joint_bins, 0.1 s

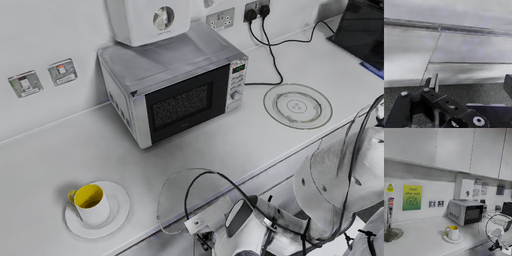R joints 17 -9 23 -165 -86 149 -61, 331 170 -40, 59 -25 -77, -6 -96 26, 88. Camera -6 468 869, 58 -35 -73, -52 -86 0

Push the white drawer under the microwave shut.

done
